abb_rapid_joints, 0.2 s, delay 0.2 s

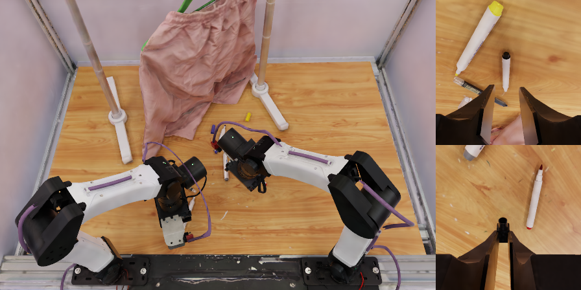R joints 47 99 63 -38 8 0, 239 -78 52, 29 12 -95, 71 -70 13, 12. L joints -49 84 49 -57 -1 115, 179 147 53, -2 3 -100, -27 96 3, 30. Camera -171 -9 979, 50 3 -86, 0 -100 -3
T_ROB_R: MoveAbsJ [47.4,98.5,63.5,-38.3,8.1,-0.2], vmax, fine, tool0;
T_ROB_R: g_MoveTo 12.2;
T_ROB_L: MoveAbsJ [-49.2,84.1,49.1,-56.5,-0.8,114.6], vmax, fine, tool0;
T_ROB_L: g_MoveTo 29.9;

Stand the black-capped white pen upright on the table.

T_ROB_R: MoveAbsJ [44.5,94.4,60.9,-33.9,11.1,0.6], vmax, fine, tool0;
T_ROB_R: g_MoveTo 0.0;
T_ROB_L: MoveAbsJ [-49.3,84.1,48.8,-56.5,-1.3,115.0], vmax, fine, tool0;
T_ROB_L: g_MoveTo 29.4;
